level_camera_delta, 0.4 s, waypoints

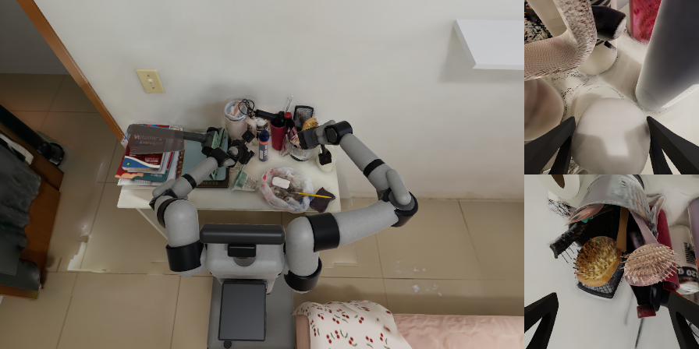R 214 954 678, -5 82 57, -95 13 -27, 90. L -47 1169 743, 47 69 55, 72 6 -69, 57. Camera 1235, 1 88 47, 100 -1 0

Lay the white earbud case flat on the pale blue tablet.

R500500500500500500499 L498419452502500500493
